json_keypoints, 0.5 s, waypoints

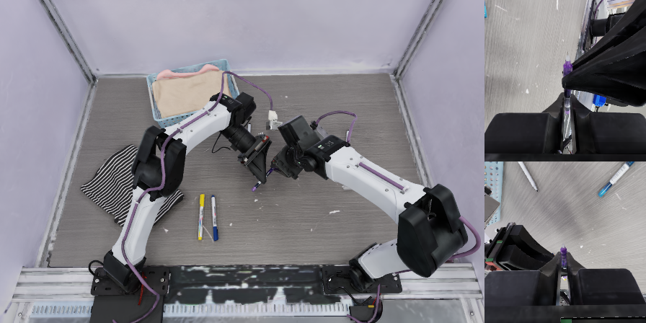R 287 -91 133, 50 19 -84, -53 -70 -48, 9. L 258 -54 116, -52 -71 -49, -51 -20 84, 8. Camera -159 -9 949, 49 1 -87, 0 -100 -2
{"right": {"points": [226.8, -113.9, 234.4, 294.8, -80.5, 140.3, 279.6, -100.7, 126.5]}, "left": {"points": [320.3, 30.6, 174.6, 251.1, -56.9, 128.2, 265.4, -51.1, 104.6]}}

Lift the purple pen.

{"right": {"points": [226.5, -114.1, 235.1, 299.0, -74.5, 145.1, 274.9, -106.6, 123.1]}, "left": {"points": [320.4, 31.3, 170.7, 253.2, -55.0, 120.4, 263.3, -50.8, 103.7]}}
